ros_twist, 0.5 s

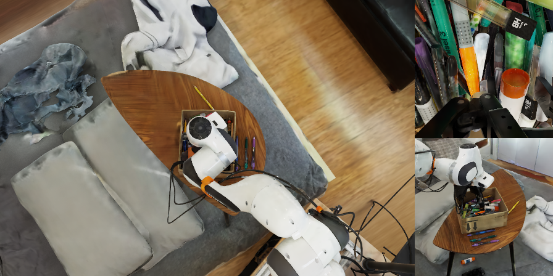R 562 -122 57, 9 -11 -99, 80 60 0, 37. Camera 298 149 1503, 17 -19 -97, -74 -67 0

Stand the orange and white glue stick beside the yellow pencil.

twist: {linear: {x: -0.004, y: 0.004, z: 0.004}, angular: {x: 0.00, y: 0.00, z: 0.00}}
gripper: {position: 0.000}
